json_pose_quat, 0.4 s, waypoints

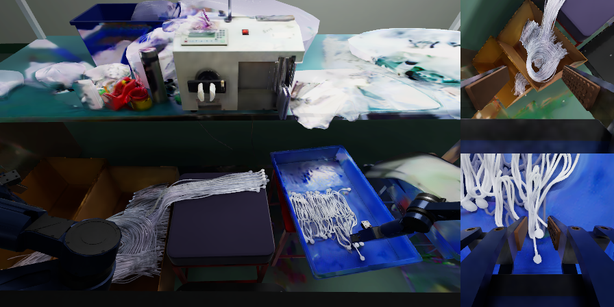R 386 -516 -253, 24 3 -97, 12 -99 0, 31. L 324 527 146, 30 0 -95, -64 -74 -20, 75. Base. Camera 21 1 651, 69 0 -73, 0 -100 0
{"right": {"position": [0.386, -0.516, -0.253], "rotation": [0.007, -0.991, -0.059, -0.122], "gripper": 0.031}, "left": {"position": [0.324, 0.527, 0.146], "rotation": [0.053, -0.923, 0.353, -0.141], "gripper": 0.075}, "base": [0.000, 0.000, 0.000]}

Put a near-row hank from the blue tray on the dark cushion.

{"right": {"position": [0.386, -0.516, -0.257], "gripper": 0.000}, "left": {"position": [0.323, 0.527, 0.145], "rotation": [0.053, -0.924, 0.353, -0.140]}, "base": [0.000, 0.000, -0.001]}
